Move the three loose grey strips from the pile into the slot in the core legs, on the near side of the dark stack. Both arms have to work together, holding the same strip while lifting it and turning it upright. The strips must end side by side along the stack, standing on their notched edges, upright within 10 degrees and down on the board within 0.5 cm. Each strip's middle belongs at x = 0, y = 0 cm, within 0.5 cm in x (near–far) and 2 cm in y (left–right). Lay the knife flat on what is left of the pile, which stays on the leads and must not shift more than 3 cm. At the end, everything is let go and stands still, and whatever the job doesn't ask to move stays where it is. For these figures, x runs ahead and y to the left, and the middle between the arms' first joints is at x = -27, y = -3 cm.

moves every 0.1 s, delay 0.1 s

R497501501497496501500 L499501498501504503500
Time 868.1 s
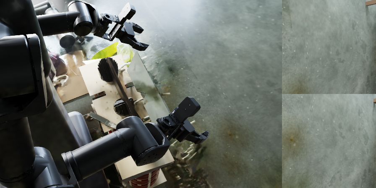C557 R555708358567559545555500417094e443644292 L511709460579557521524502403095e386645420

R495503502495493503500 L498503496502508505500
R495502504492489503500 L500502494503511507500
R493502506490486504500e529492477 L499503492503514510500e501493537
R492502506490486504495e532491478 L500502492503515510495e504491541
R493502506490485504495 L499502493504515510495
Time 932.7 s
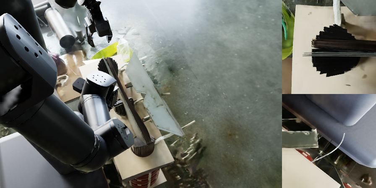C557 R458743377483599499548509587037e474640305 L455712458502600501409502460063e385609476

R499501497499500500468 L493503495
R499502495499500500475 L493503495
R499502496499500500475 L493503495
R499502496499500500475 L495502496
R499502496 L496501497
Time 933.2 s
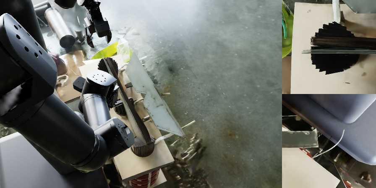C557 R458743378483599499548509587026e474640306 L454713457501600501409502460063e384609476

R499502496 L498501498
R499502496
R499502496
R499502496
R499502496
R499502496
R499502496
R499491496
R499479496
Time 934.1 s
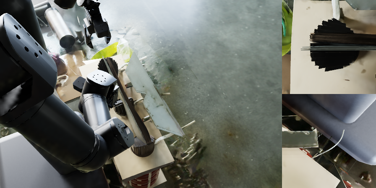C557 R458742377483599498548510587026e475639305 L453713456501600500408501460063e384609476

R504461503501501499490
R509450506502503498490
R519450512504506498490
R528455515504509497490
R536470517504511496490
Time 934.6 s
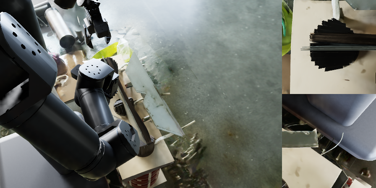C557 R462723378484599500554509584026e480637300 L453713456501600500408501460063e384610476

R535483518504510496490
R535489515503510496490
R536493516502510497490
R536496517502510497490
R538497516503511496490
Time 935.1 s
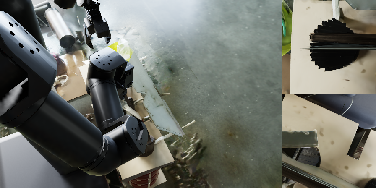C557 R479716385490599506568502573026e483635302 L453713456501600500408501460063e384610476

R536498516503511496490
R536499516503511497490
R536500516503510497490
R537505514502510496490
R534510514502511496490
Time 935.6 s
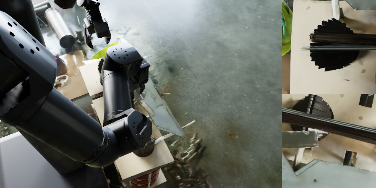C557 R496717393498599512581495559026e483635308 L453713456501600500408501460063e384610476

R532512514503511497490
R527515511502509498490
R521516507501507498490
R516514506501505498490
R512511505501504499490
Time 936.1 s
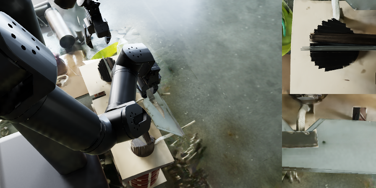C557 R509724398505599515588489546026e481636316 L453713456501600500408501460063e384610476

R511508504501504499490
R509506504501503499490e504496507
R506503503e506496505
R507502502
R504504502
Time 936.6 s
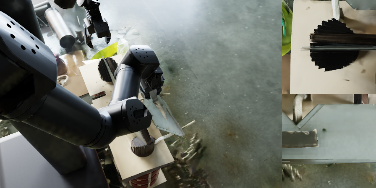C557 R513729400506599515590488542026e481635320 L453713456501600500408501460063e384610476

R503505502
R503503502
R503502502
R503503503
R503501502e505496502
